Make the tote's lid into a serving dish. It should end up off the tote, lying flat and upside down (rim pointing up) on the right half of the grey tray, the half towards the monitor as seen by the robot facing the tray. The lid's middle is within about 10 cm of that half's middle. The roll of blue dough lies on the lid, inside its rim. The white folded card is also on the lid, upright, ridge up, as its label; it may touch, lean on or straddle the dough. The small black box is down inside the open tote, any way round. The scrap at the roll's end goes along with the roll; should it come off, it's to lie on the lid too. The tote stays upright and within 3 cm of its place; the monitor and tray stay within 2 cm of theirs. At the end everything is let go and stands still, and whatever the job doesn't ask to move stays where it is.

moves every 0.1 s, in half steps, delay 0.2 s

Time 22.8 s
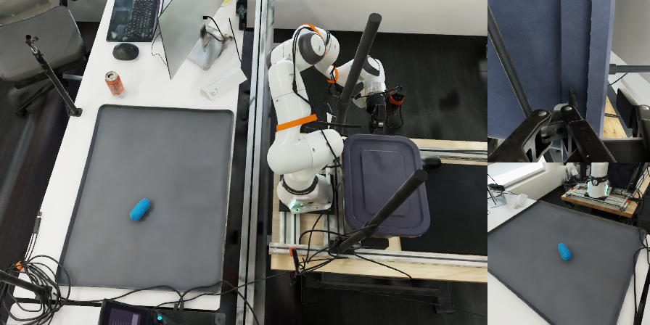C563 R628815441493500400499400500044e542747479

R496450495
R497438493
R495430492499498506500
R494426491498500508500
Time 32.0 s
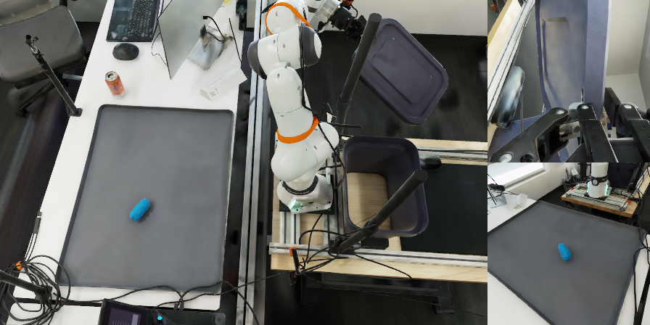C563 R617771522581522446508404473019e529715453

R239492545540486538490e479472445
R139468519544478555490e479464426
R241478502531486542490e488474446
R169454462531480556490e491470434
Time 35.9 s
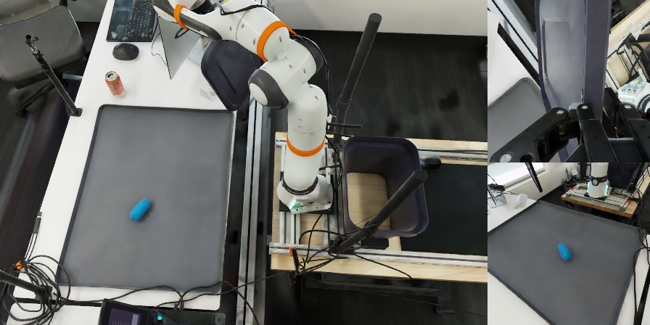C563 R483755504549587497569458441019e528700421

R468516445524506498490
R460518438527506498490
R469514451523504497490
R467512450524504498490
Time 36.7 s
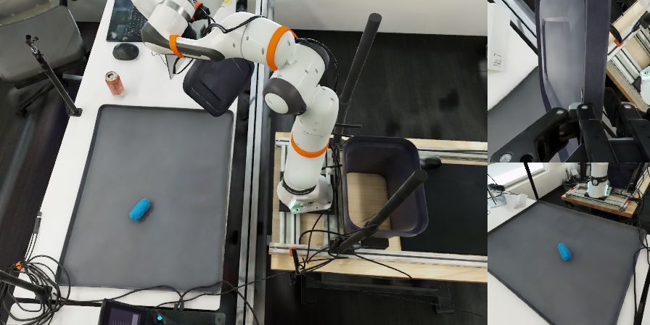C563 R468761486548587510565472430019e534698415

R463512454527506498490
R455514447529506499490
R467510459524504498490
R462510458526504499490
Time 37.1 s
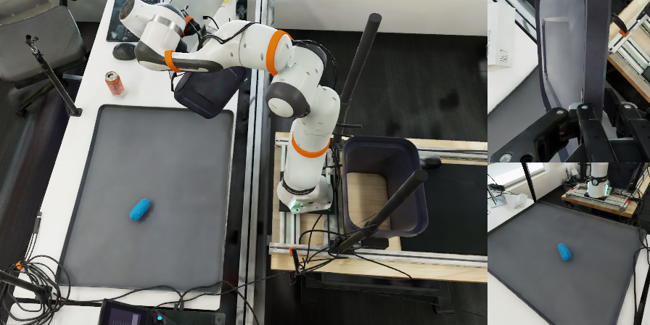C563 R461763476548586516563479425019e534697413

R458512458527506498490
R450514451530506497490
R459512463525504497490
R456516461527506498490
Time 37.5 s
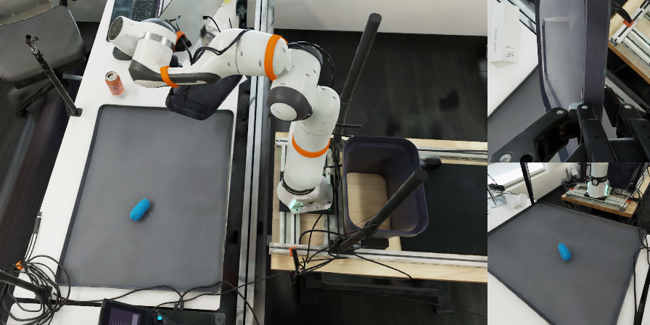C563 R455765467548585523560487421019e533697411

R451518461529508499490
R444520454532508498490
R453514466527504498490
R449516464527504498490
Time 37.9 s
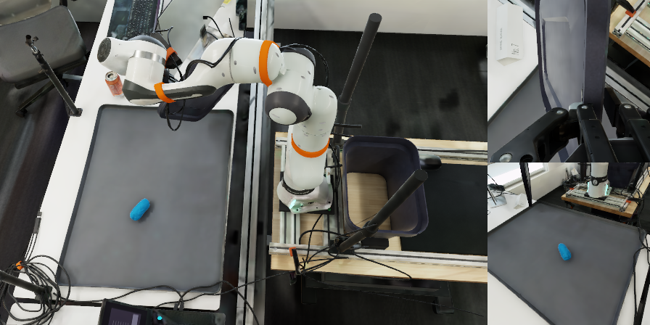C563 R448768458548583530557496418019e530698409

R444516461531506500490
R438516455532508501490
R445512467528506501490
R443516463528506501490
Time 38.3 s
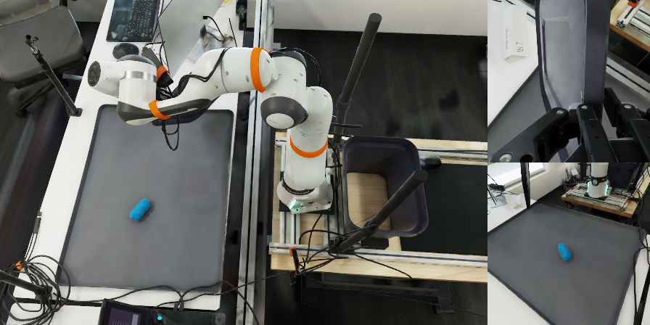C563 R442771449548580537555505417019e525699406

R441518462529508502490
R438522455533508504490
R448516466528506501490
R447522463528506503490
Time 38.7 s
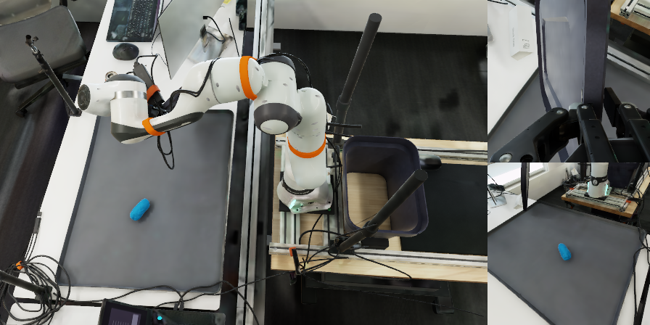C563 R435775440547577543551516416019e520701404

R448526462532508505490
R443532456534508506490
R453524466530506504490
R452532464531506507490
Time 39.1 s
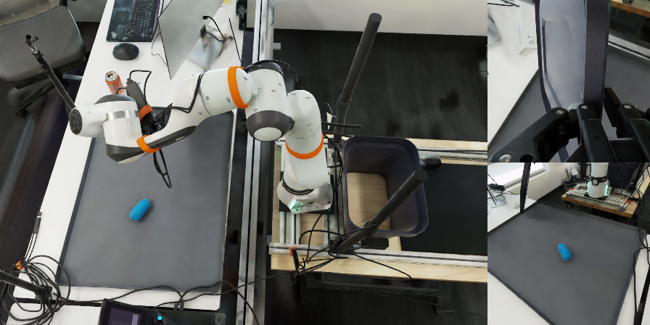C563 R428780432545574550547527416019e514704400

R452538464531506510490
R450546460535506512490
R457536471530504509490
R459546471530504512490
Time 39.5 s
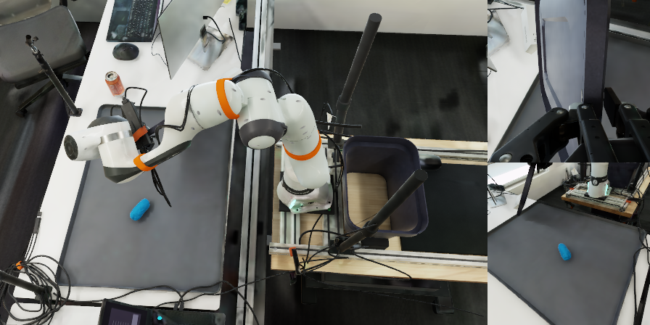C563 R423786424543570557543540419019e508707396

R461554472532504517490
R462560470532502520490
R470570472534500521490
R481580477535500524490
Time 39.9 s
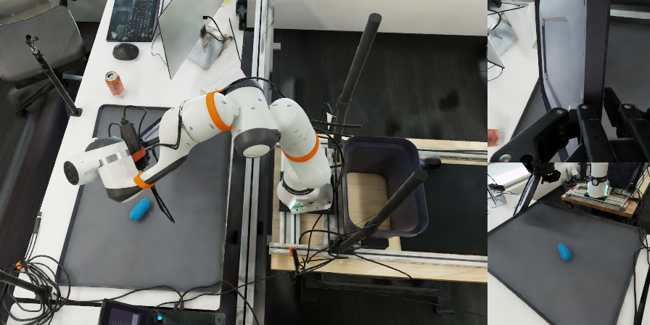C563 R418794417539566564537552423019e503711392

R489576487533498523490
R500580493532496524490
R505582499533496527490
R510576503528496527490
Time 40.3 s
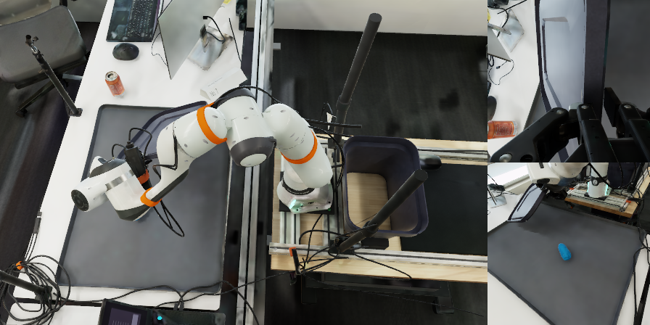C563 R415806411532562572528566431019e500715387

R512580503528494527490
R512582503530494528490
R511576505529494525490
R512580503531492526490
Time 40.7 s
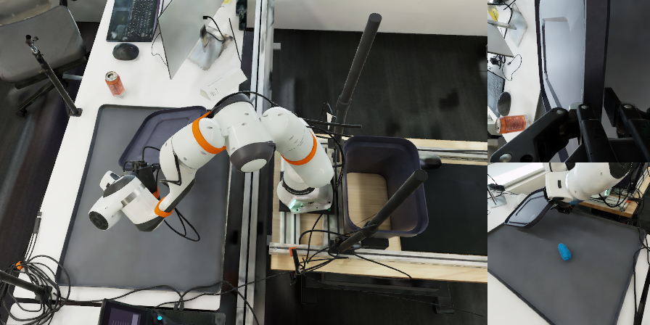C563 R416818409523557579517577439019e499717384

R511584502530492528490
R509572505528492524490
R507570507525494520490
R504568509522494518490
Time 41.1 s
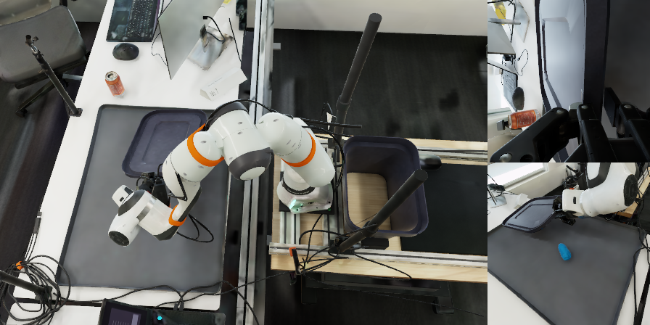C563 R418831407513550585506585448019e497720379

R499568513519494514490
R498562515516494508490
R497550517514496504490
R494540517511496502490
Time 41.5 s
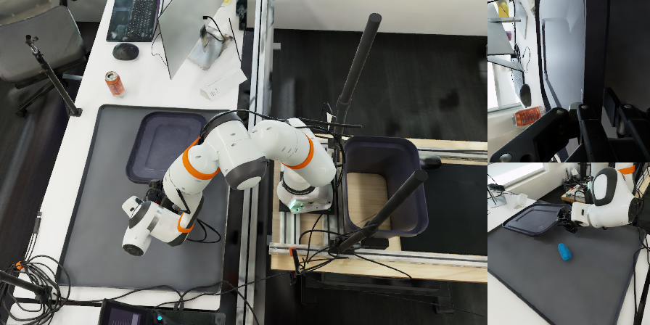C563 R420842406508545589498589455019e494725375

R491532515509496501490
R487526513509496501490
R487522513510496499490
R487522513508496498490
